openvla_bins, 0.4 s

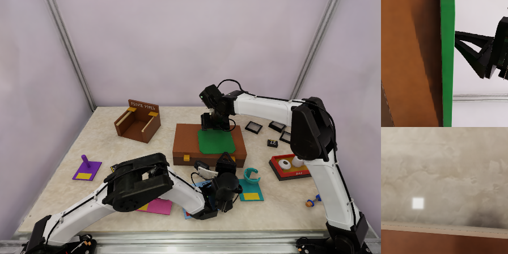R 97 -2 829, -7 28 96, 100 -3 8, 63. L 133 118 713, 17 -63 75, 2 -76 -65, 29. Camera 638, 1 -76 -65

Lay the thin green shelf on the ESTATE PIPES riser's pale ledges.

129 135 120 128 128 128 176 128 128 128 128 128 127 82
